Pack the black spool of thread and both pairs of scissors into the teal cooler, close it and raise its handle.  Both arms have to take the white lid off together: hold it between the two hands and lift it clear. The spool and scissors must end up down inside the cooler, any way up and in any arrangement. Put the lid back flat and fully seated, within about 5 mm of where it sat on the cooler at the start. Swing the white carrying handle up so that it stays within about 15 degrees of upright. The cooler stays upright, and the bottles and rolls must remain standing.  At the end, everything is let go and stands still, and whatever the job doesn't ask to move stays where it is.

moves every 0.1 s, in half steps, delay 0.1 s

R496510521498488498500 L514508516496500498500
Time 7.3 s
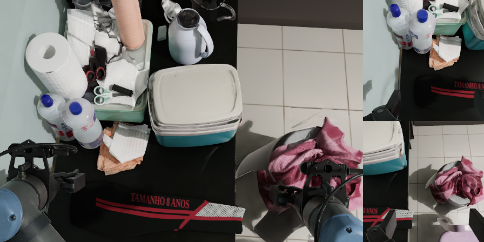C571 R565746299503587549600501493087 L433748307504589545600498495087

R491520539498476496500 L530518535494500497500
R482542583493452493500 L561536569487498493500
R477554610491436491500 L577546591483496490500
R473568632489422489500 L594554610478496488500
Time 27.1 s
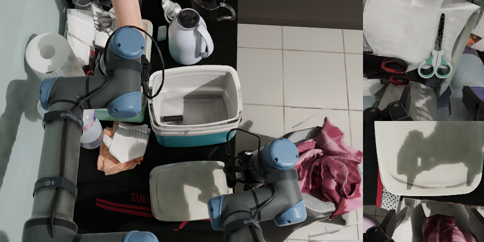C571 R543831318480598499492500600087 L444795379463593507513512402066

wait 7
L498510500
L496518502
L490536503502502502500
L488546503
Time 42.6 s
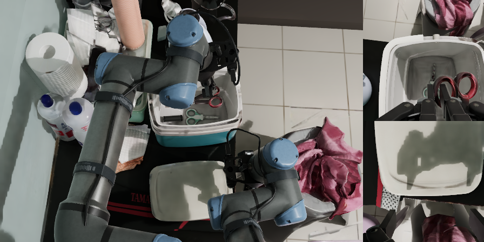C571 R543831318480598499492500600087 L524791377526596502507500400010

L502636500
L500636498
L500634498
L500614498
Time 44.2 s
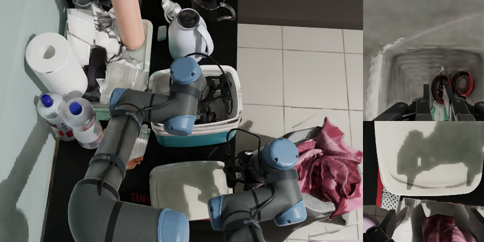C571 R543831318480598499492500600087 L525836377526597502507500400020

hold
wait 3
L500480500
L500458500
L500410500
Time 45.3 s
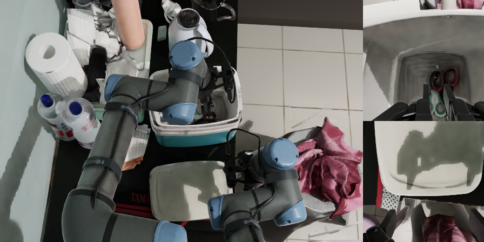C571 R543831318480598499492500600087 L525814377526597501507499400020

L500350500
L487362477500492500506
L472374455496482500506
L448424416492464499520
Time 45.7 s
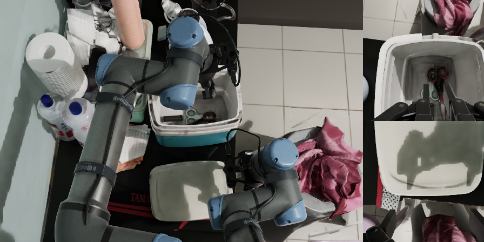C571 R543831318480598499492500600087 L524788375526597501510499401022

L433468393488450497514
L423500376486444498526
L423504376486444500515
L423508376486446500526
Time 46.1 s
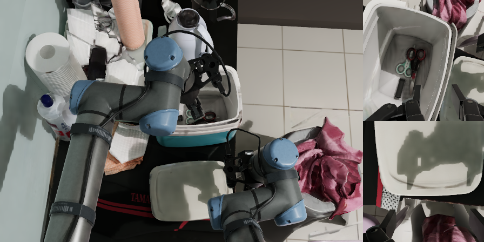C571 R543831318480598499492500600087 L511782356526597501539491409045

L423508376486444500515
L425520380486440498534
L427532382484436498523
L437562395484432498521
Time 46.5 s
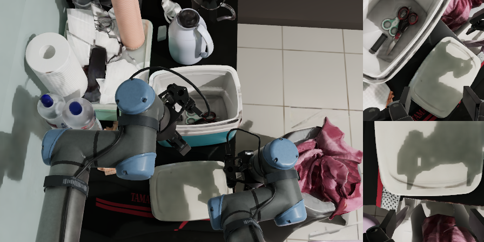C571 R543831318480598499492500600087 L497785334526597502570483430072

L446584406482432498509
L468616433482432498500
L482630454482436498500
L495638474484440500500
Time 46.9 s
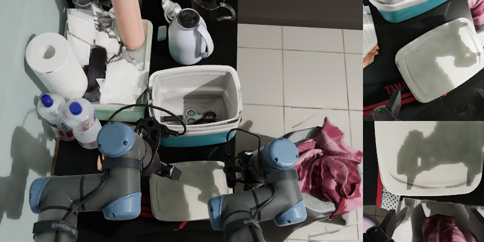C571 R543831318480598499492500600087 L488801318526597502592476469087

L497638478486442500500
L498608486488456499500
L501578488492468499500
L501534494496486498500
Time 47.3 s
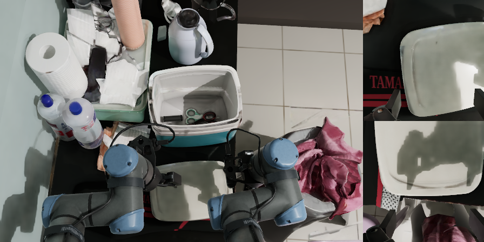C571 R543831318480598499492500600087 L488824315526597502597474502087

L502516496498494500500
hold
hold
hold
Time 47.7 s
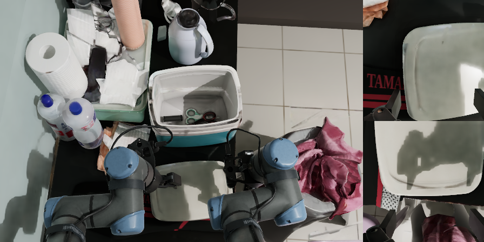C571 R543831318480598499492500600087 L488827314526597502596474507087

hold
R498510500498500502500 L502508500
R496520500496500502500 L502518500498500500500
R494542501492500503500 L504538500494500501500
R492554501490500501500 L506552497490500501500
R492558501494500501500 L508556499492500501500
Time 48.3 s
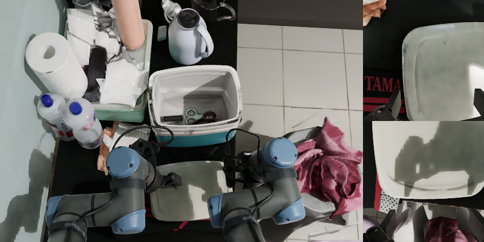C571 R543835318478598496493503600087 L488831314525597500596475508087

R492552501 L508552499
R490542499 L508540499
R490534499 L508532497
R490520499 L508518499
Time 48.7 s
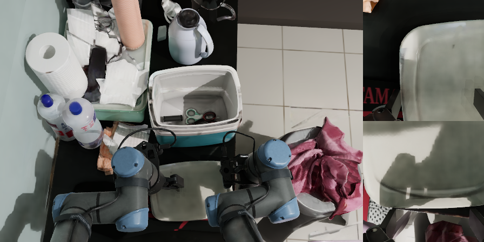C571 R541844318478597494493504600087 L489840315525597497597475508087

R490510499 L510510499
R492502499 L508502499
R492502499 L506500499
R492496499 L506496499
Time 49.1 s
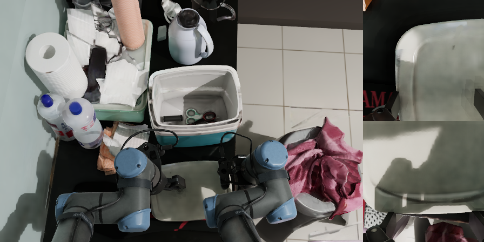C571 R540846318479598494493504600087 L490841314525597497597476508088

R492492499 L506490499
R494480499 L506478499
R492470501 L506470501
R492446501502498502500 L506450501504500498500
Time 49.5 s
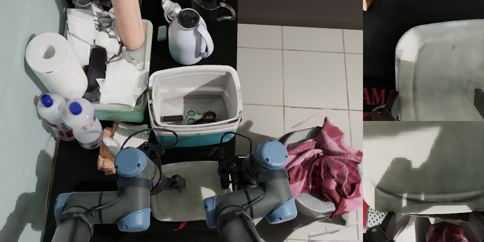C571 R540844318479598494493504600087 L490839314524597497597476509088

R492430501506498501500 L506434501508500497500
R492430503508500499500 L506434501510500497500
R492446503508500499500 L506446503508502497500
R492470501 L506470503
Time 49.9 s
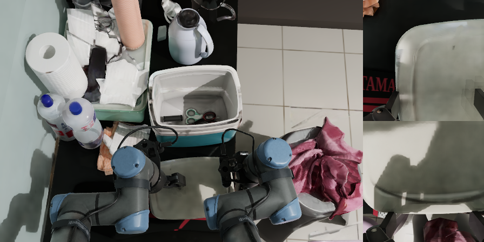C571 R540833318480598497493501600087 L490829314525597501597475508088

R492486501 L506486501
R492498499 L506498501
R492498501 L506498501
R492498501 L506498501
R492498501 L506498501
R492498499 L506498501
R492498499 L506498501
R492498499 L506498501
R492500499 L506498501
R492500499 L506498501
R492500499 L506498501
R492498499 L506498501
R492478499 L506478501
R494458499 L506458501
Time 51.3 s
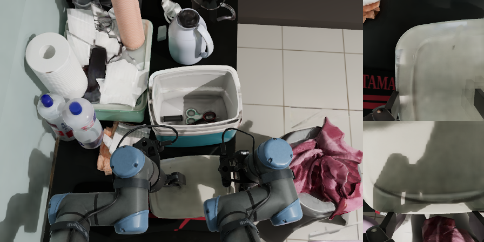C571 R540830318480598499493500600087 L490827314525597501597475507088

R492414501 L506412501
R492388501 L506384501
R492364501 L504362502
R494364501 L504364502
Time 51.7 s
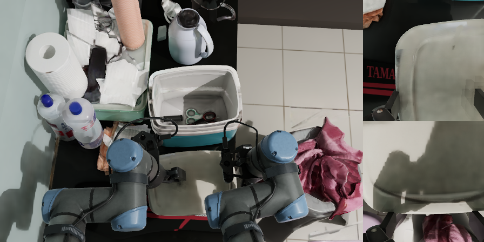C571 R540815318480598499493500600087 L491811314525597501597475507088

R494368521 L507368521
R497374539 L507372539
R499406579 L511406579
R502438604 L513438605
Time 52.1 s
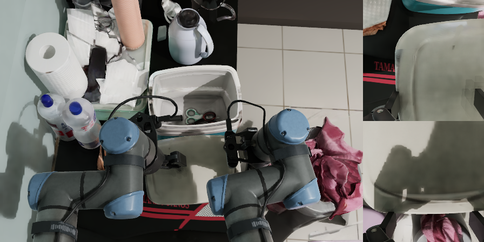C571 R540794321480598499493499600087 L491790318525597501597475507088

R505476628 L515476629
R503490631 L516488633
R504502634 L516500635
R504502634 L514500635
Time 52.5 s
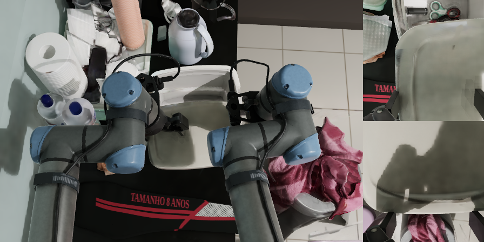C571 R542786346480598499493499600087 L492782342525597502596475507088

R504502632 L514502633
R503502631 L514500633
R503522608 L513522609
R502544586 L512542585
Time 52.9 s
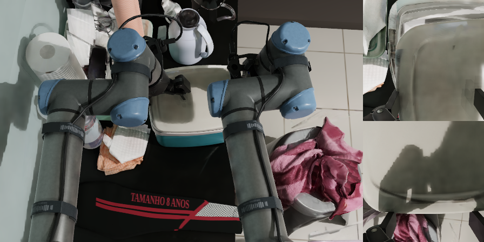C571 R544786370480598499493499600087 L494782367525597502596474507088

R499558542 L509558543
R496558519 L506556519
R494544499 L506544499
R494534499 L506532499
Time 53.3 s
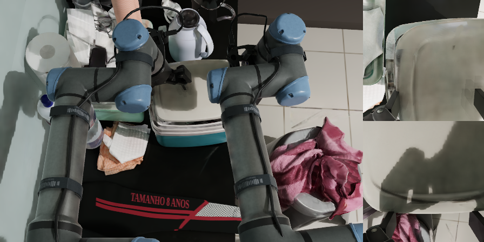C571 R544795378480598499493499600087 L495791375525597502596474507088

R494522499 L506522499
R494522499 L506522499
R494518501 L506518499
R494514501 L506514499
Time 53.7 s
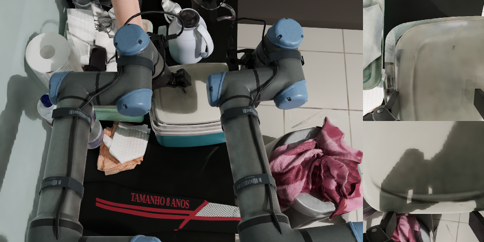C571 R544799378480598499493499600087 L495795375525597502596474507088

R498508500 L502508498
R502504500 L498504498
R506504499 L494502499
R508502499 L490500499
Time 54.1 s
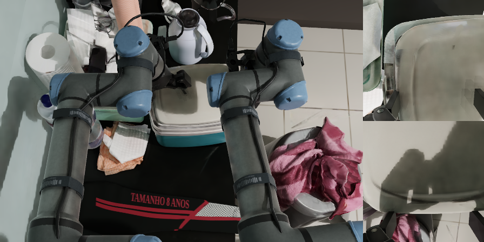C571 R544800378479598499493499600087 L495797375526597502596474507087

R506502499 L492500499
L498500498
hold
hold
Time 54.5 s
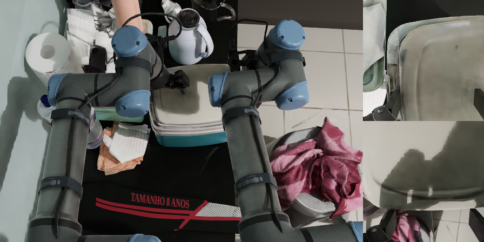C571 R545801378479598499493500600087 L494797375526597501596474507087

R502486502 L500490498
R506468501 L500482498
R518434502498500502500 L496470497506498501495
R526410501 L491462495513496505495
R541398503499500522500 L482472488529490509482
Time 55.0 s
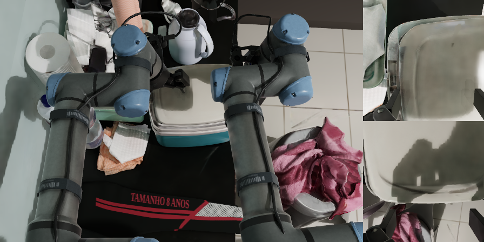C571 R547794378479598498493501600087 L493793374525597504596474507085

R549406502499500540500 L480488484542488513486
R559412505498500553500 L477500479550486516473
R559416505496500549500 L476500481550486516485
R549434504496500537500 L473500479550484516472
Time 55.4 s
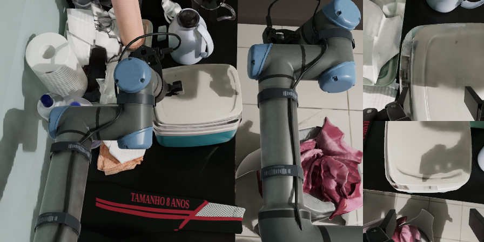C571 R556776379456590497492500600087 L490791371516594530598480508064

R537452504497500527500 L475500479550484516482
R516478502499500512500 L475500477548486516472
R508492501 L475500477548486516485
L475498477548486516468
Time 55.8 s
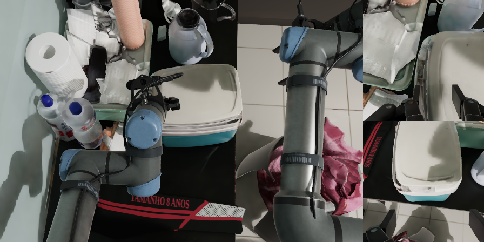C571 R562768380443582495492500600087 L485791367503580559598487512034

L477500477548486514480
L482502482538490512482
L486504488525492509500
L493502495511496505500
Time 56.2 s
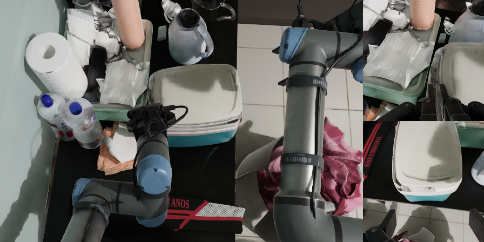C571 R562768379443582495492500600087 L481791364491561579598492517008

L498504498
hold
hold
hold
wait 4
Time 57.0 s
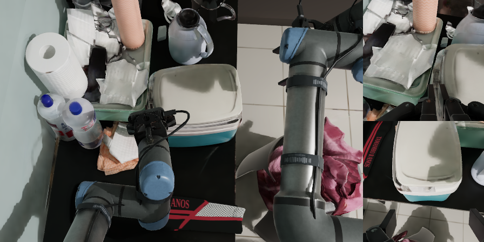C571 R562768379443582496493500600087 L480791363489558581598493518008

hold
L500506500
L498512500
L498522500
L498528500
L500528500
L500524500
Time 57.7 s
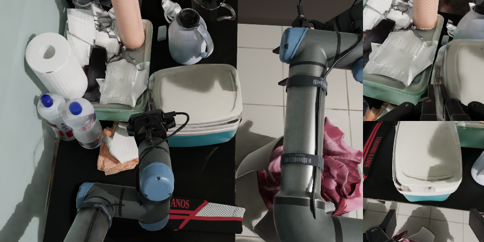C571 R562768379443582496493500600087 L480795363489558581598493518008

L500516500
L502514498
L502506498500500500491
L502504500500500500491
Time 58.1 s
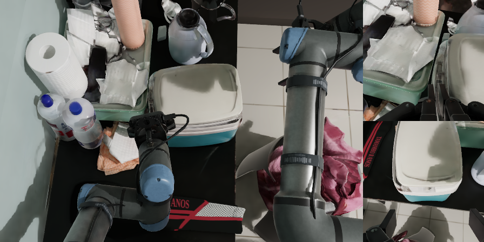C571 R562768379443582495493500600087 L480798363489558581598493518008

L502500500500500500492
hold
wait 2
L500500500498500498496
L500498500494500499496
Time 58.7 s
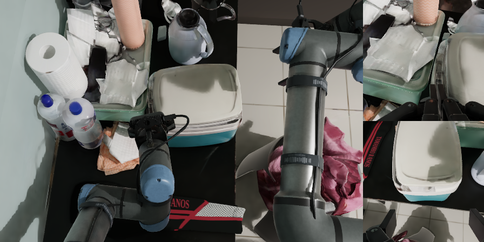C571 R562768379443582495493500600087 L480798363489558581598493518004

L500496502488500499496
L500494502484500500496
L500490504478500499496
L500488504473500497496
